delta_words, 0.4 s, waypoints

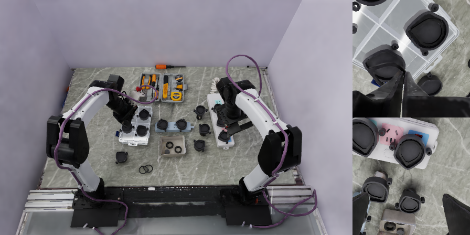R 225 812 458, 24 97 7, 33 -2 -94, 88. L -202 848 485, 40 91 5, 62 -23 -75, 3. Camera 953, 1 85 52, 100 -1 0

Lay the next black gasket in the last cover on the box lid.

R right 0 tipaway 0 open 1 L left 3 down 1 near 4 tipaway 1 tipright 1 close 3
